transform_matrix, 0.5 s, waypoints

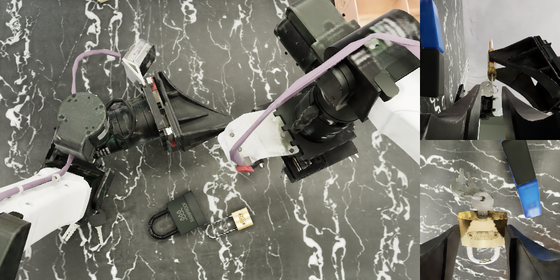R 297 -138 134, -14 25 -96, 93 36 -4, 47. L 340 -28 125, 27 -96 -5, 7 -3 100, 20. Camera 160 10 750, 24 -3 -97, -10 -100 1
right matrix: -0.340 0.930 -0.138 0.297 0.897 0.364 0.250 -0.138 0.283 -0.039 -0.958 0.134; gripper: 0.047
left matrix: 0.959 0.069 0.275 0.340 0.277 -0.028 -0.960 -0.028 -0.059 0.997 -0.046 0.125; gripper: 0.020

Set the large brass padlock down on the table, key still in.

right matrix: -0.177 0.982 -0.066 0.229 0.951 0.188 0.247 -0.179 0.255 -0.019 -0.967 0.101; gripper: 0.000
left matrix: 0.963 0.027 0.269 0.339 0.270 -0.011 -0.963 -0.028 -0.023 1.000 -0.018 0.141
